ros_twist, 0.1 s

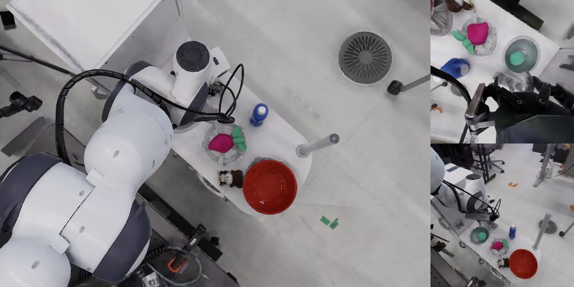R 631 157 124, -3 1 -100, -49 87 3, 88. Camera 505 -41 1289, 5 5 -100, 69 -72 0

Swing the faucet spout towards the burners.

twist: {linear: {x: 0.037, y: -0.095, z: -0.002}, angular: {x: 0.00, y: 0.00, z: 0.00}}
gripper: {position: 0.088}
